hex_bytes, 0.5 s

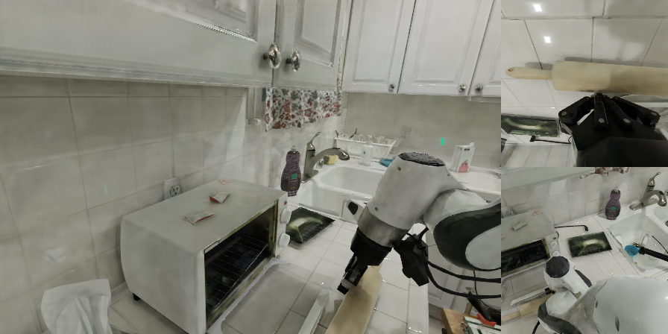R 235 437 492, -23 96 15, -55 0 -83, 0. Camera 471, 1 29 96, 100 -4 0

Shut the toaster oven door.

7FB7FF8068077FF801FEA
